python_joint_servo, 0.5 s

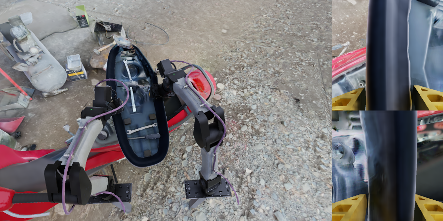R joints 23 111 104 -54 -13 15, 424 -8 780, 34 38 -86, 26 -92 -31, 39. L joints -7 72 60 -34 -5 -22, 354 199 792, 68 0 -73, 21 -96 20, 43. Camera -171 -18 1530, 55 -4 -83, -5 -100 1
right.servo_j([0.400, 1.934, 1.812, -0.949, -0.223, 0.257])
right.gripper.move(0.039)
left.servo_j([-0.122, 1.264, 1.044, -0.600, -0.080, -0.380])
left.gripper.move(0.043)

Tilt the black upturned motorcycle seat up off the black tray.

right.servo_j([0.544, 2.044, 1.862, -0.895, -0.304, -0.001])
right.gripper.move(0.000)
left.servo_j([-0.221, 0.885, 0.677, -0.652, -0.426, -0.783])
left.gripper.move(0.000)
